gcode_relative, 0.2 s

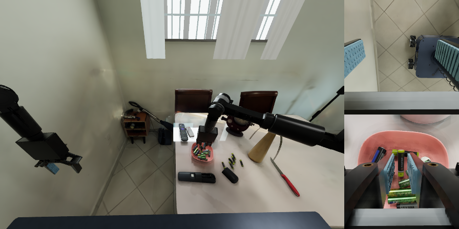R 579 -207 44, 28 -7 -96, -21 -98 1, 18. L 366 437 146, -2 -2 -100, 3 -100 1, 84. Base. Camera 101 0 623, 82 -2 -57, -2 -100 1

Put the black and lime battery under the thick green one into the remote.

T1 G91 G1 X0.0 Y1.1 Z-2.5 A0.0 B0.0 C-0.4 S19.0
